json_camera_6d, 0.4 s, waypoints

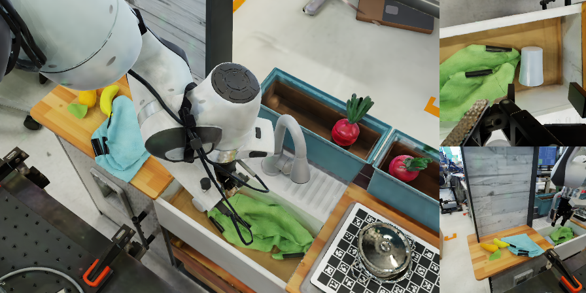R -16 65 918, -11 45 89, -71 -66 24, 60. Camera 876, 0 -53 -85
{"arm": {"position": [-0.016, 0.065, 0.918], "rotation": [-0.693, 0.605, -0.391, -0.712, -0.658, 0.243], "gripper": 0.060}}

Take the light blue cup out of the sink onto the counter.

{"arm": {"position": [-0.024, 0.091, 0.995], "rotation": [-0.677, 0.584, -0.448, -0.720, -0.650, 0.241], "gripper": 0.060}}
